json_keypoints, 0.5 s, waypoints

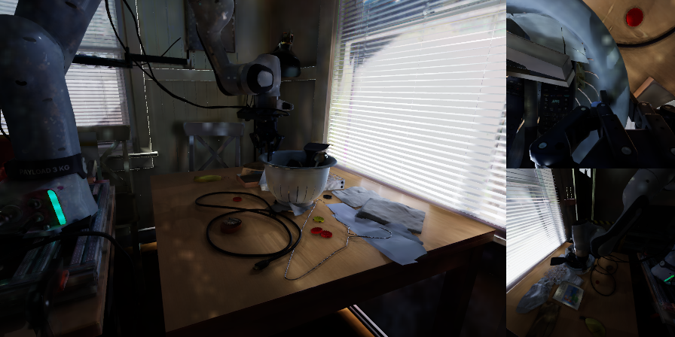R 602 161 146, 0 0 -100, -53 85 0, 25. Camera 154 -671 373, 41 87 -28, 90 -43 1
{"arm": {"points": [602.3, 161.6, 265.8, 614.1, 141.8, 145.9, 590.2, 180.5, 145.7]}}

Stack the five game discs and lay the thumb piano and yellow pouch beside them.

{"arm": {"points": [583.8, 192.2, 276.3, 588.6, 183.9, 156.2, 578.1, 201.3, 156.3]}}
